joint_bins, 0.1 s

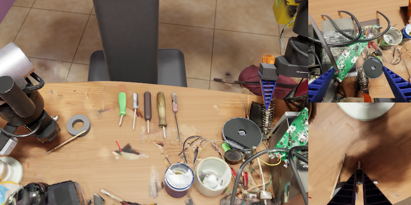R joints -37 -48 55 -89 -55 70 -5, 295 -227 19, -1 1 -100, -65 -76 0, 14. L joints 7 29 17 -130 38 86 92, 337 336 197, 53 -8 -84, -15 -99 0, 103. Camera 650 36 753, -52 2 -86, 3 100 0

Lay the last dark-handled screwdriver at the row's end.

127 124 126 122 125 132 129 0 128 128 128 128 128 128 128 255
